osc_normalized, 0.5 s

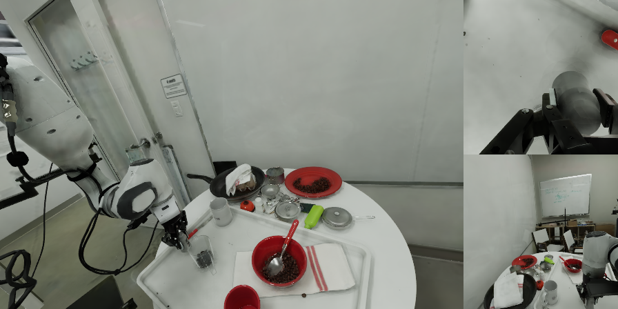R 421 148 85, 2 0 -100, 84 55 1, 38. Camera 295 -426 597, 57 72 -39, 69 -68 -24

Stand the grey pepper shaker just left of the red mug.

[0.000, -0.002, -0.003, 0.000, 0.000, 0.000, 0.99]
